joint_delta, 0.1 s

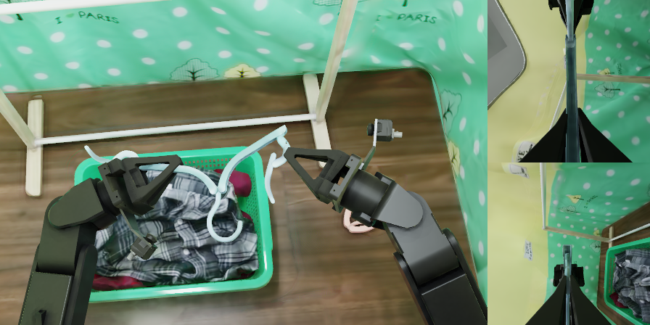R joints -9 15 15 -121 -93 -32 34, 415 -56 384, 65 75 -8, 12 -21 -97, 4. L joints 16 -25 -19 86 -51 7 58, 442 113 348, 28 -93 25, 13 -23 -97, 9. Camera 89 59 1156, 39 -5 -92, -14 -99 0

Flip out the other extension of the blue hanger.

R494512501503493502514516 L527504488472501499505491
